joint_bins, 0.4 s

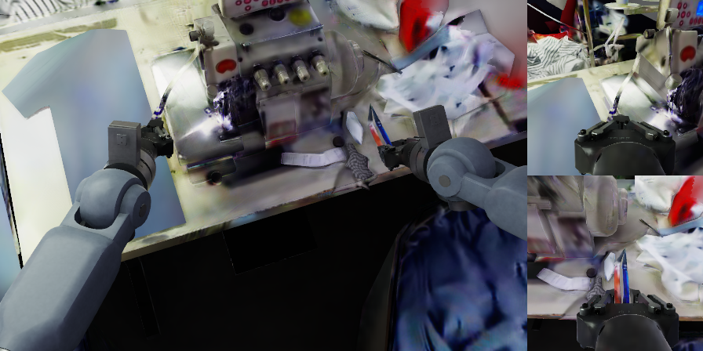R joints 16 30 -65 88 108 -27 32, 643 -351 53, 61 0 -79, 0 -100 0, 26. L joints -17 -61 58 -67 -89 25 -15, 790 47 136, 74 -35 -57, -43 -90 0, 0. Camera 133 79 1150, 43 -15 -89, -33 -94 0

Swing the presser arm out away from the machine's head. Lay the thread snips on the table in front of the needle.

136 128 117 128 132 132 127 0 121 129 139 126 119 123 127 0
